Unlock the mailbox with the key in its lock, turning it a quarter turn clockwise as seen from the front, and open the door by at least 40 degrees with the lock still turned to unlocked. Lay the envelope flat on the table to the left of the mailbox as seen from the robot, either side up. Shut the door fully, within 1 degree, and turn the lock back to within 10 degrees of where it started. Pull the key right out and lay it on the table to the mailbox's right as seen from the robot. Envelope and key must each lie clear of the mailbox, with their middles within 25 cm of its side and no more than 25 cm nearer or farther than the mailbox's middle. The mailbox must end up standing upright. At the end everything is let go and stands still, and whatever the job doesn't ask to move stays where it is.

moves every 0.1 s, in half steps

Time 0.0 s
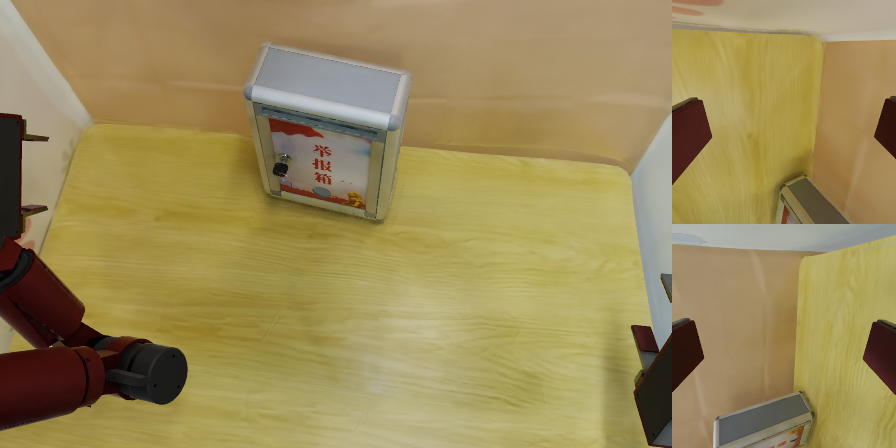C563 R602685316510537592496593463092e546700203 L393685365504583556508444582091e428687297

R499500503e500500500
R493500507503498501500e498498497 L502496503
R486496519506498501500e493498497 L502496503
R480494531508498502500e493498500
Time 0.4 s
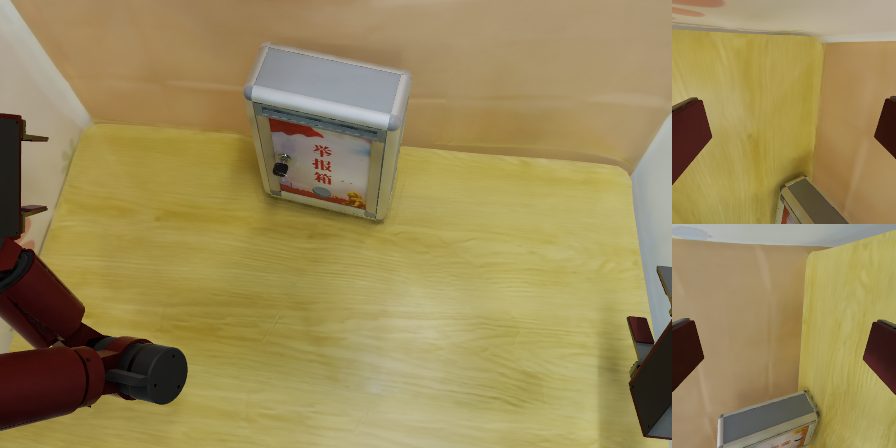C563 R600683320509534594496594467092e545700204 L393685365504583556507444582091e428687297

R471490539512496504500e490496500
R464490546515496504500e487496499
R457488554518496505500e486494500
R449486556517496508500e484494501
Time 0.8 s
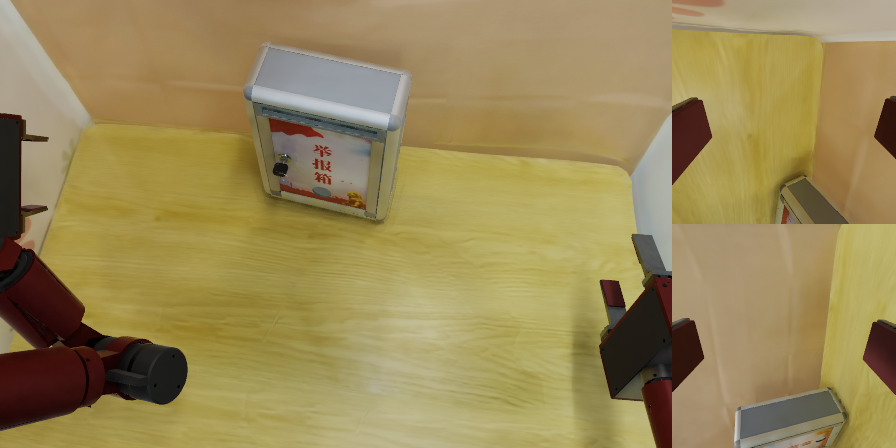C563 R593681329506523597494597477092e543699204 L393685365504583556507444582091e428687297

R443486558517498508500e484494501
R435486561520498508500e483494500
R425488560518498509500e481492501
R418490558517500510500e479492502
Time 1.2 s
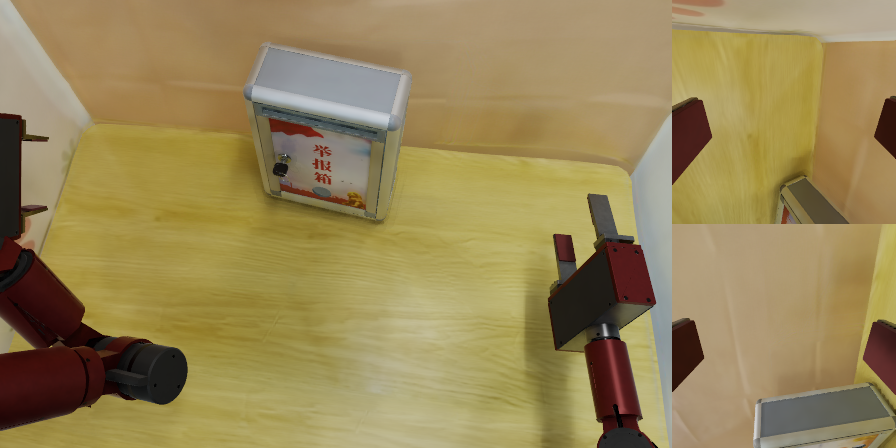C563 R577677345504507600487599494092e538698206 L393685365504583556507444582091e428687297

R413494554515502512500e481492501
R407498548512502511500e481492501
R398502542511504509500e481492501
R393508534508504509500e481492501
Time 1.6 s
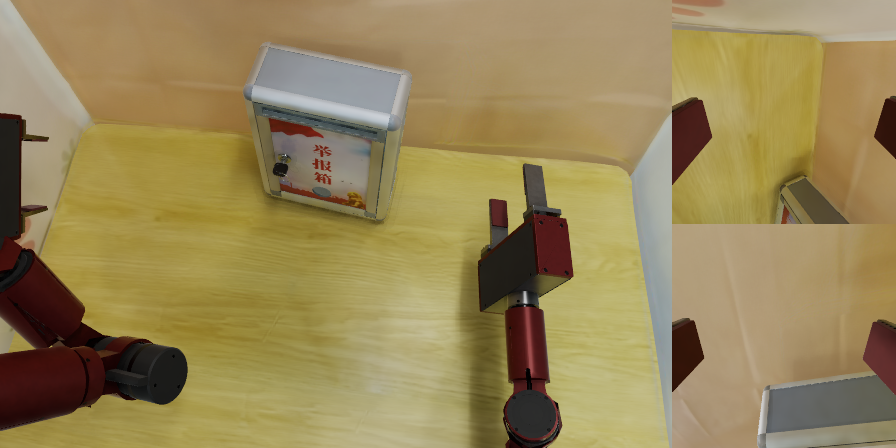C563 R556676356506497600479598504092e534696207 L393685365504583556507444582091e428687297

R387512526504504507500e482492502
R383516516502504506500e484492501
R385520505499506503500e484492501
R384524496497506502500e483492500
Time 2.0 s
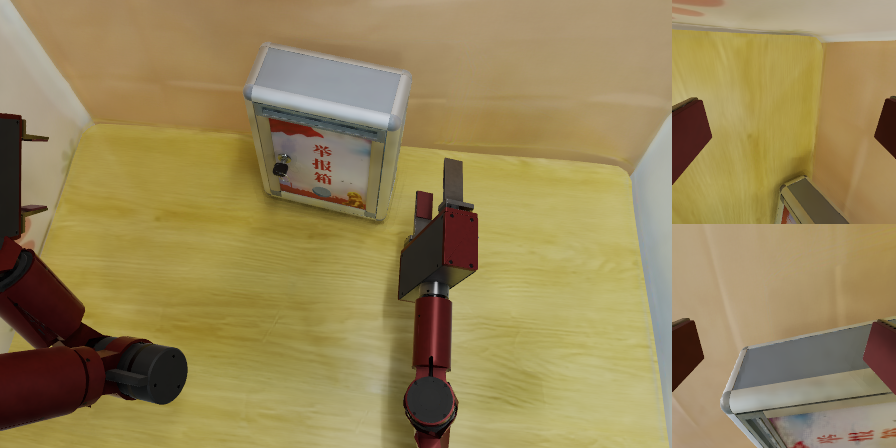C563 R531679359510496599476597506092e531695208 L393685365504583556508444582091e428687297

R387524487496504498500e486494500
R391528478495504496500e487494499
R399528469496506493500e488494501
R407528462494506492500e488494501
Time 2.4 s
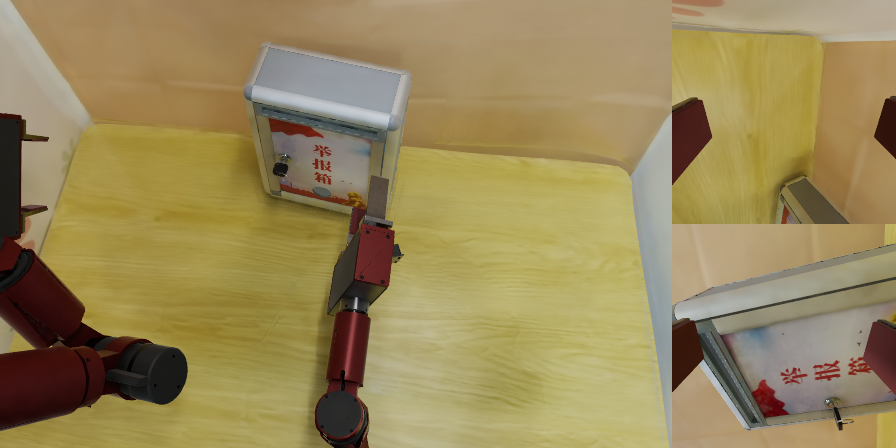C563 R508685354515499599479598504092e528694209 L393685365504583556508444582091e428687297

R416526455494506487500e490496500
R424526452495506486500e490496500
R437524453497506488500e491496501
R447520454497506488500e493496500
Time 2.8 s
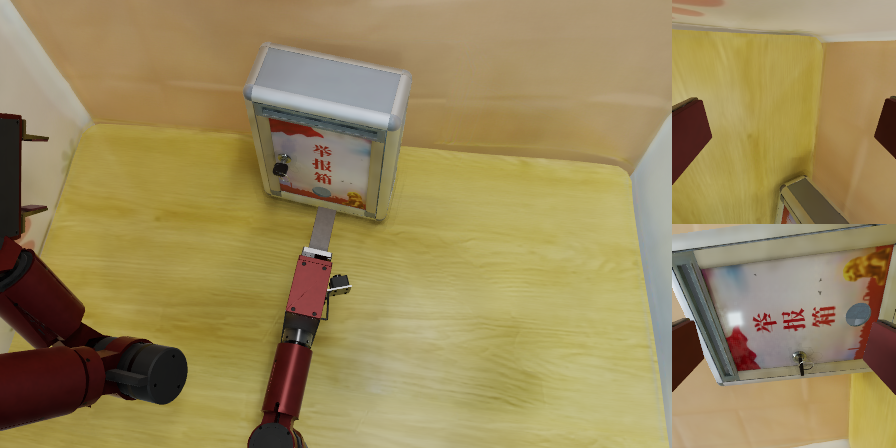C563 R493690345520501598489599501092e526693210 L393685365504583556508444582091e428687297

R454516454497506488500e494498499
R464514457498504487500e497498499
R472510466499504488500e496498498
R481510472499504491500e497498499
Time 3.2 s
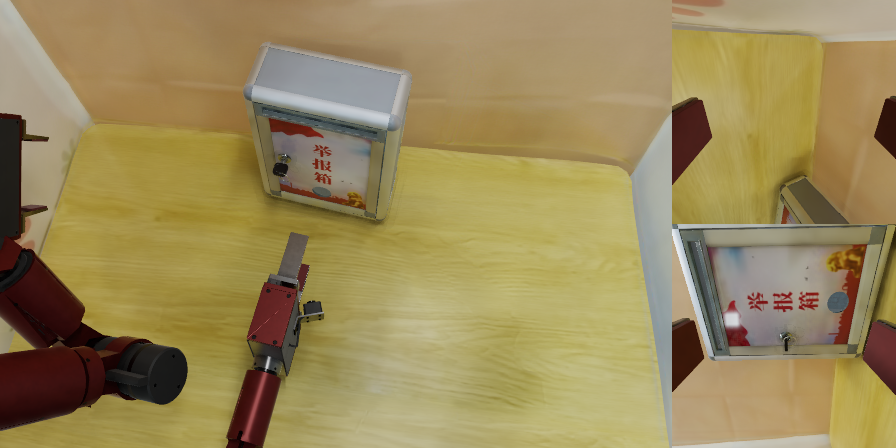C563 R487692338523500597497600500092e525692210 L393685365504583556508444582091e428687297

R484508477e499500496
R492504484501500497500e499500496
R497502492e501500497
R499502496
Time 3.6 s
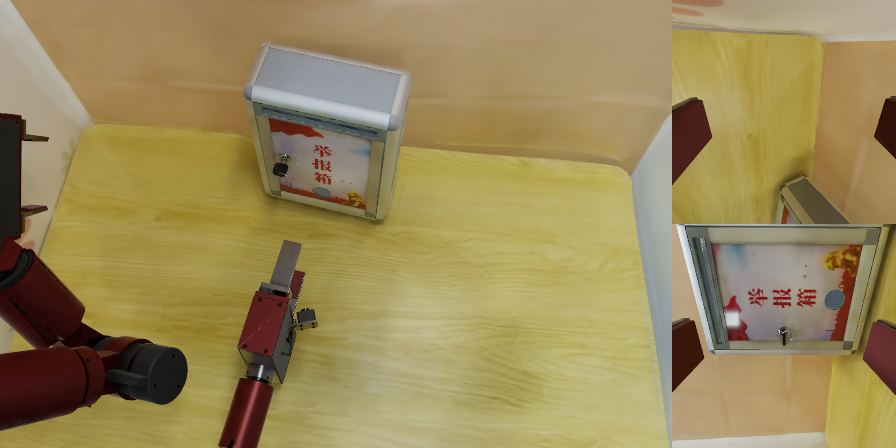C563 R485693335524500597500600500092e524692211 L393685365504583556508444582091e428687297

R499502496
R499502496
R499502496
hold
R497500509500500500495
R495500518500500500495
R494498523500500500489
R494498526500500500490
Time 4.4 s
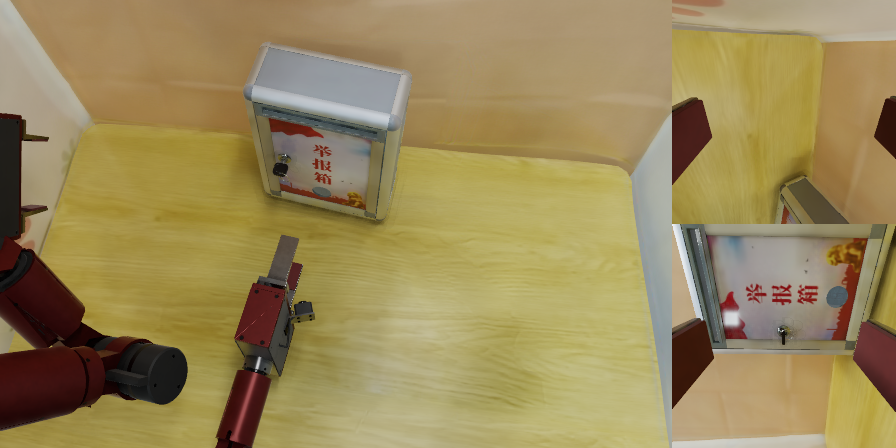C563 R484693339524500597501600500080e523692214 L393685365504583556508444582091e428687297

R492500527
R493500519
R495498518500500500489
R494500523500500500490
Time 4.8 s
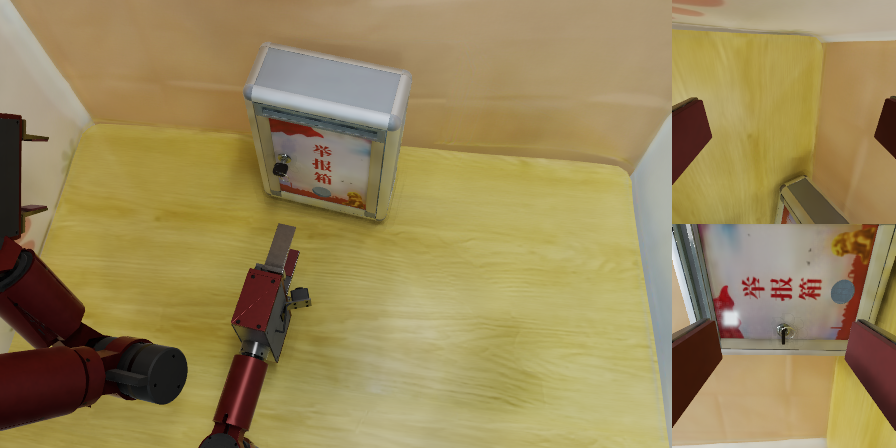C563 R482693343524500597501600500070e522691218 L393685365504583556508444582091e428687297

R492500527
R495498521
R495498518500498500490
R494500523500498500490
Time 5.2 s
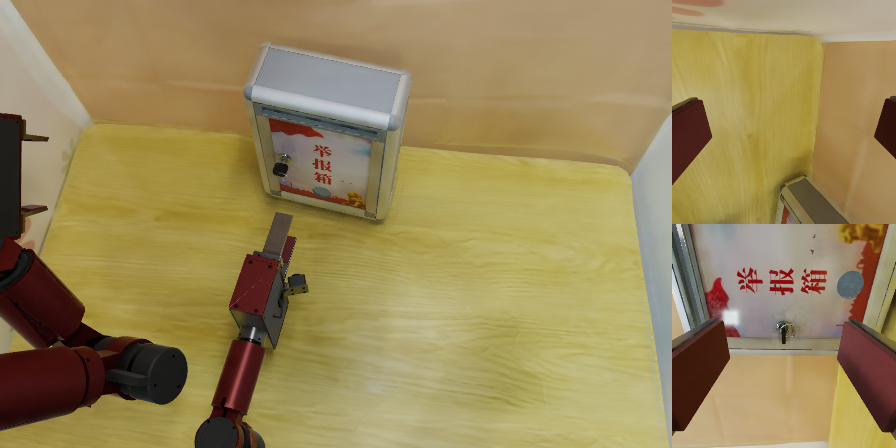C563 R481693348524500597501600500061e521690223 L393685365504583556508444582091e428687297

R494500526
R493498519
R493498519500500500489
R492500524500500500489
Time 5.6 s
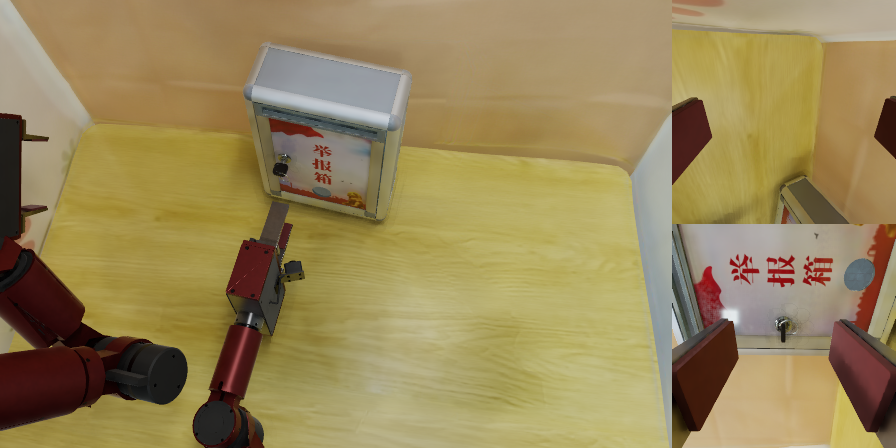C563 R480693353523500597501600500051e520688228 L393685365504583556508444582091e428687297

R494500526
R495500518
R495498518500500500490
R494500523500500500490
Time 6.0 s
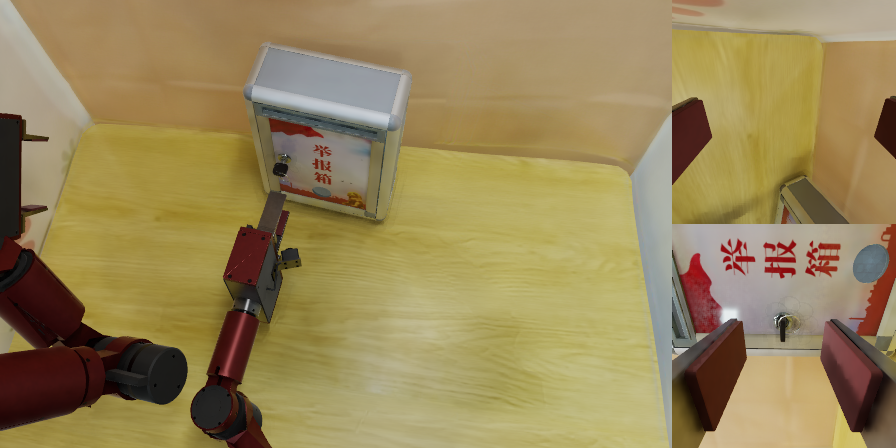C563 R478693358523500597501600500042e519687233 L393685365504583556508444582091e428687297

R494500526
R495498521
R495498518500500500490
R498500518500500500491
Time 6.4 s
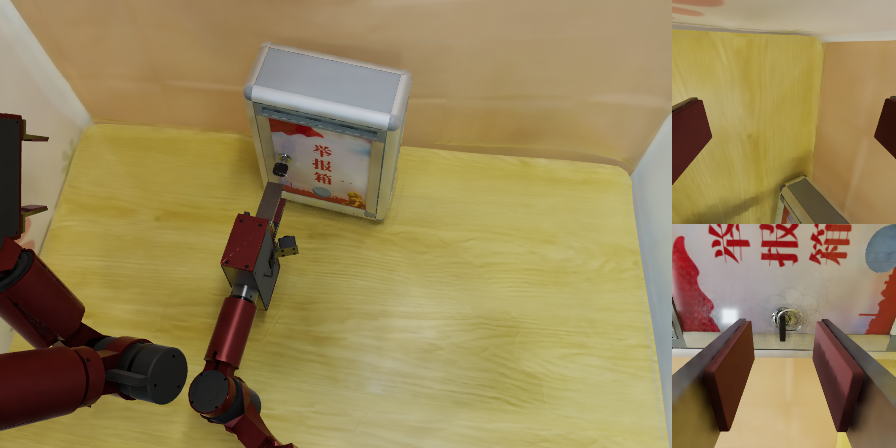C563 R477693362523500597501600500033e518685238 L393685365504583556508444582091e428687297

R499498520
R498498518
R498498516
R498500508
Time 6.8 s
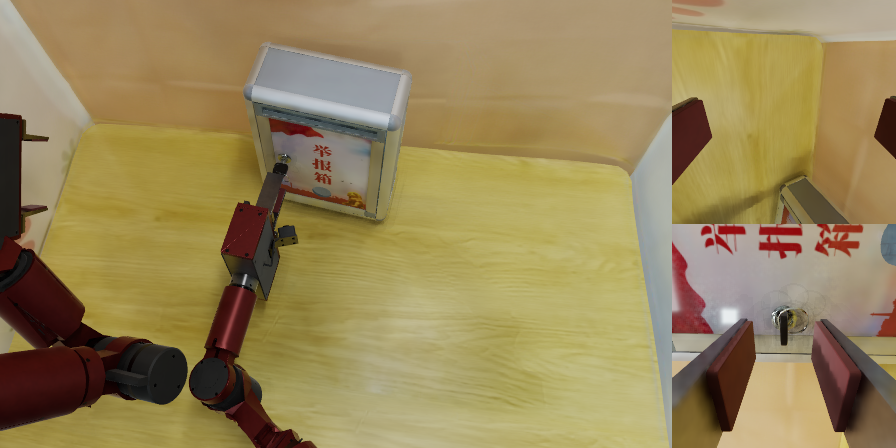C563 R477693366523500597501600500032e518683242 L393685365504583556508444582091e428687297

R500500507
R502500511
R502500511
R501500509
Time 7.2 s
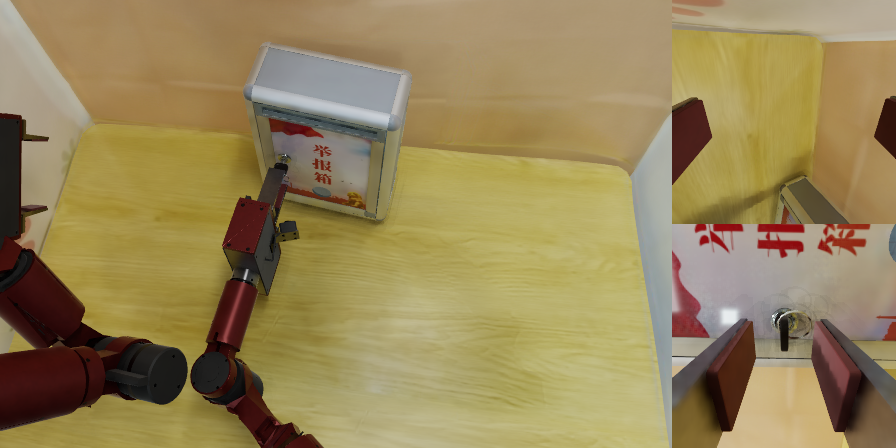C563 R478693368523500597501600500032e518683244 L393685365504583556508444582091e428687297

R501500509
R501500509
R502500506
R502500506
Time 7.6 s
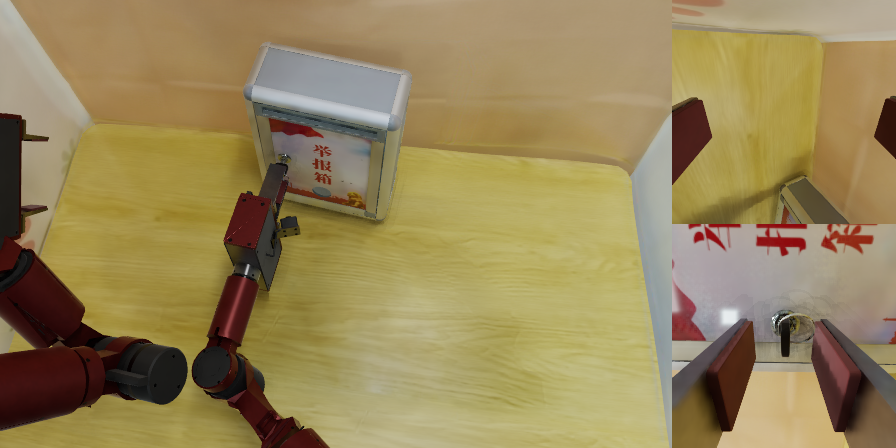C563 R478693370524500597501600500032e518682246 L393685365504583556508444582091e428687297

R502502506
R501500504
R501500504
R501500504
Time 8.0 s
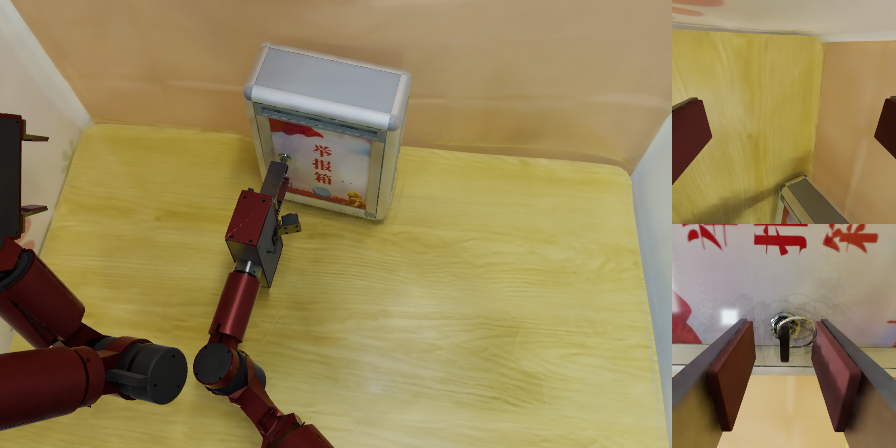C563 R478693371524500597501600500032e518682247 L393685365504583556508444582091e428687297

R501500504
R501500504
R502500506
R502500506
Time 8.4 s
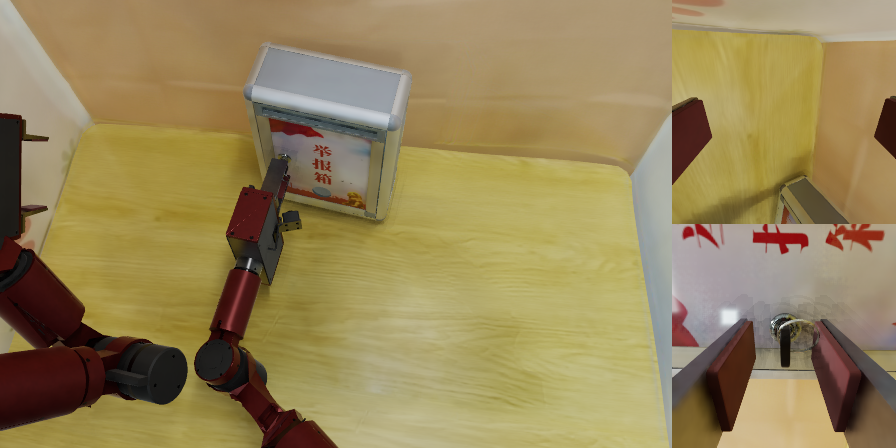C563 R479693372524500597501600500032e518681248 L393685365504583556508444582091e428687297

R501500504
R501502504
R501502504
hold
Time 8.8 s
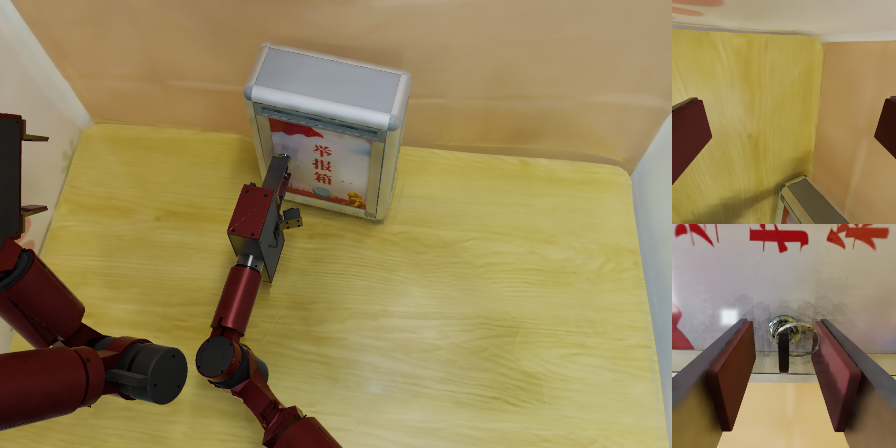C563 R479693373524500597501600500032e518681249 L393685365504583556508444582091e428687297

hold
hold
hold
R501500504500498500478 L504502499501502502500
R501502509500498500478 L512504499504504502500
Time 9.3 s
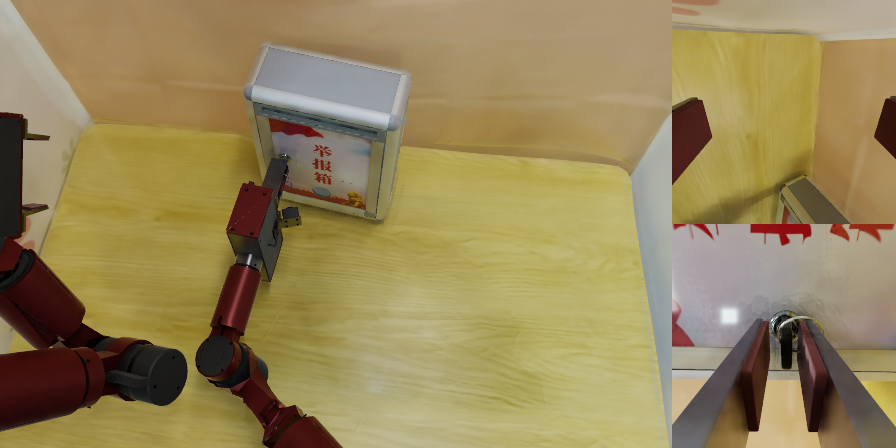C563 R478693373523500597501600500014e518681249 L394685365504582557509443582091e428687296

R501500504501500502484 L519506499505506504500
R501500502500500500488 L522508500506508505500
L524508500508510504500
L526508499508510504500
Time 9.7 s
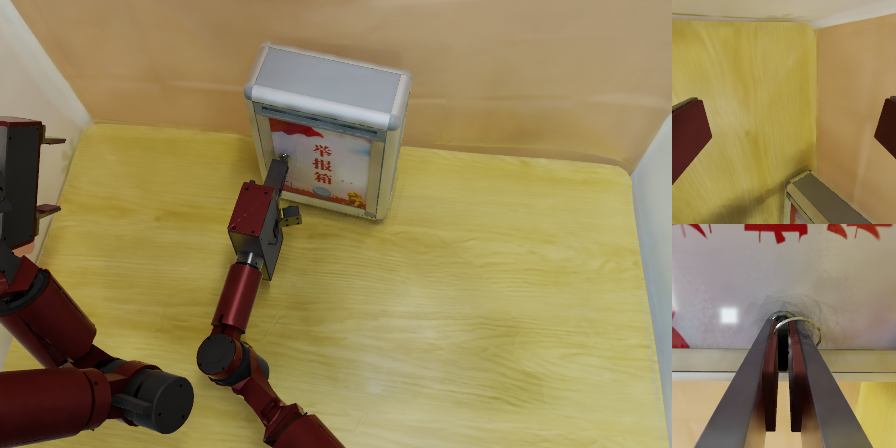C563 R478693374522500597500600500005e518681249 L399686365505579561516439578091e431690290

R502500499506500527500 L526508499507510507494
R502500499513500554496 L523510499506510505494e525506462
R500502500517500575496 L523510499508508504500e525504462
R500502500520500590496 L526508499508508504500
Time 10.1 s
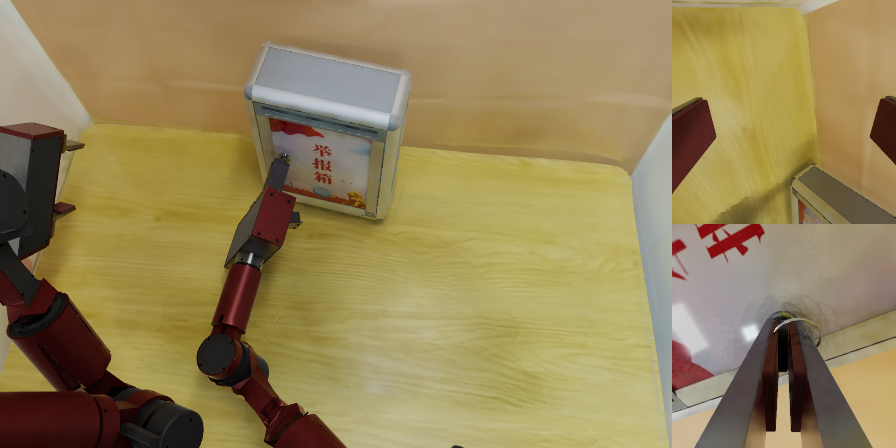C563 R478693374522500597461592509005e519681249 L403687366506576565524436573086e434691283

R502500499521500592496 L526510499506510505500
R502500499521500592496 L524508500506510505500
R500502500520500586496 L523508499509510506495
R500502500518500580496 L523510499509508506495
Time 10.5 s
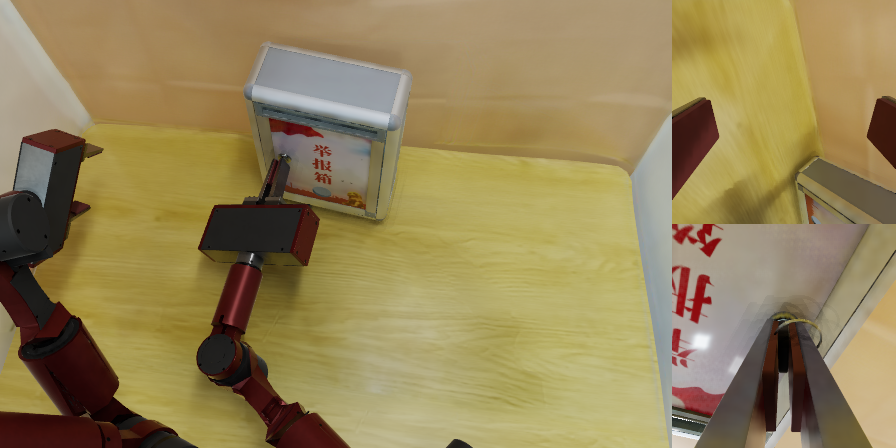C563 R479693374523499597408533522005e520682250 L410689366508572569533433566082e436694274

R500502500514500563496 L525512498506508505500
R500502500511500548496 L526510499506510505500
R499500496505496525496 L526508499506510505500
R500500493501492504496 L526508499508510504500e510504462
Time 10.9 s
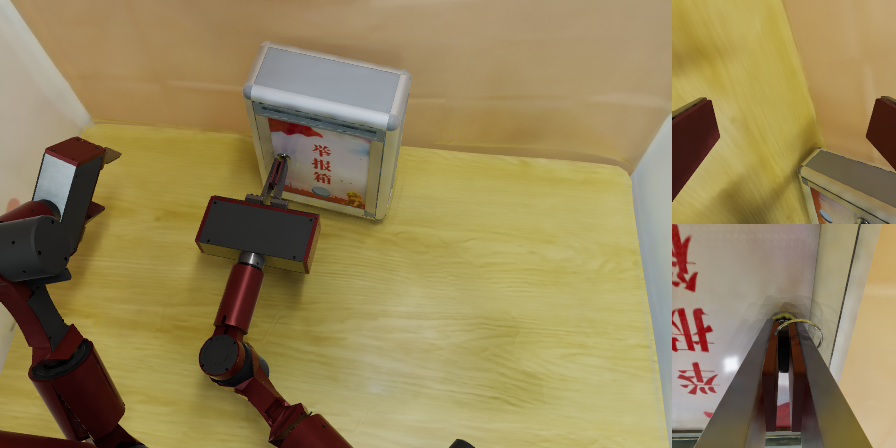C563 R478693373521500598402503521005e522684250 L415690366510568573540431560082e437696266

R502504492 L517508500505506504500e510502469
R501504487500492500496 L519508499505506504494
R499502484500486500496 L524506500509510506494
R503504486499490498496 L518508498505508504500
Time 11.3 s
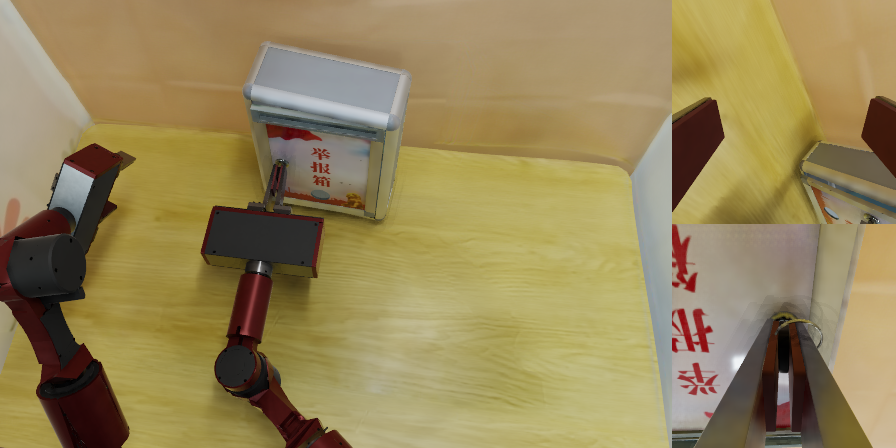C563 R478693371514499599401503514005e526689245 L419692366512565575546429554077e437697259

R503504486499490498496 L518508498505506504500
R500502483500486500496 L524506500509508506500
R503502486500490500496 L519508499505508504500
R504504485500490500496 L519508499505508504495
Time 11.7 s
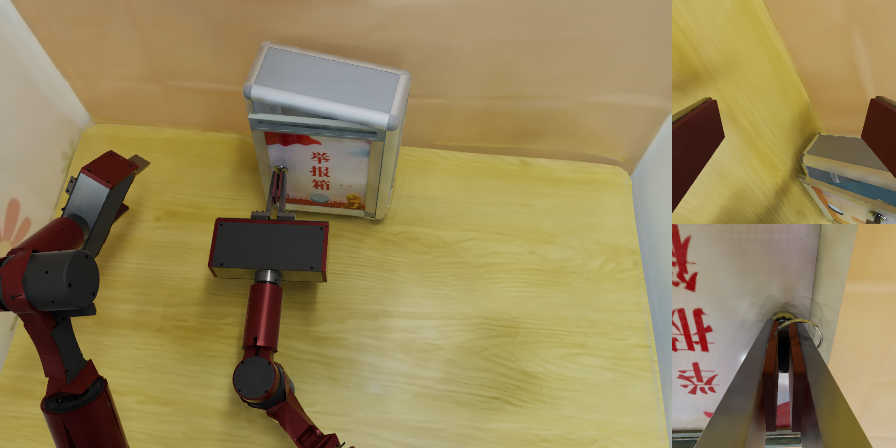C563 R478693368505499600400504505005e531694239 L424693366515561578551428547075e436698253

R502502482500486500496 L524508500507508507495
R504504485500490500496 L518508498505506504500
R505504487500490500496 L516508499505508504500
R503502483499486498496 L524508500507510507500
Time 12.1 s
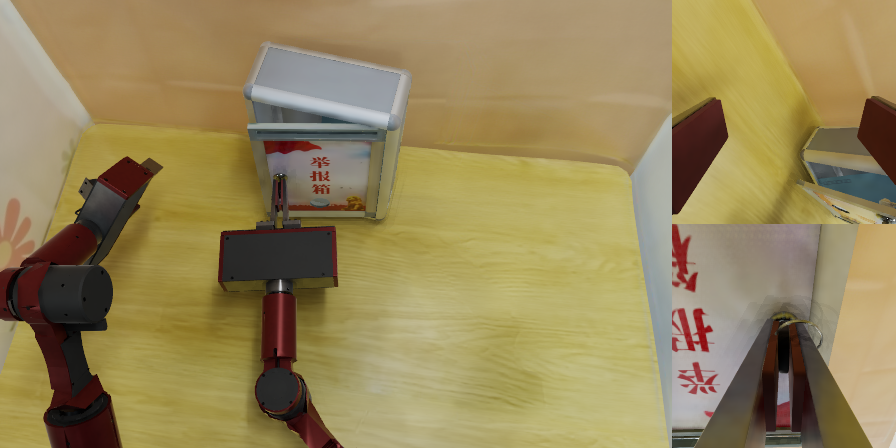C563 R478693364495499600400504495005e536698234 L428694366517558580557428540072e434700248

R503504486498490501496 L519506499505506504500
R505504487498490501496 L519506499505506504495
R506500484500486500496 L524506500509510506495
R505504487500488500496 L519508499505508504500
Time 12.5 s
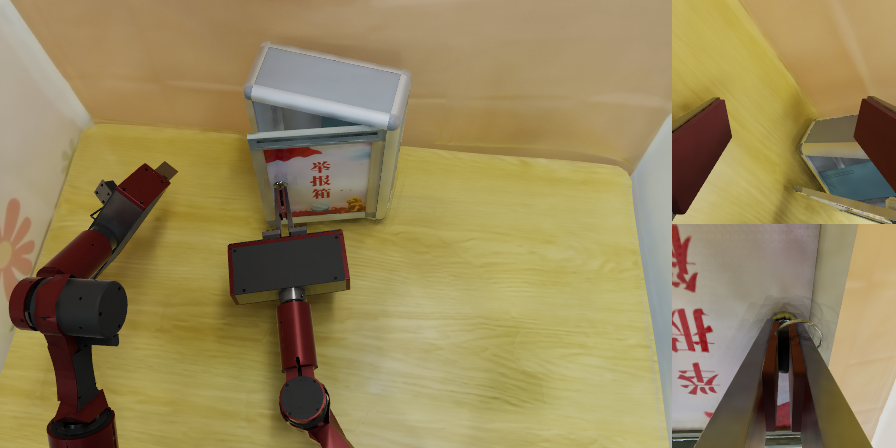C563 R479693361486499599401503486005e541702230 L433696366520555581561428533068e432701244

R505504487500488500496 L518508498505506504500
R507502481500486500496 L524506500509508506500
R507502486499490498496 L517508500505508504500
R507502488499490498496 L517508500505508504500
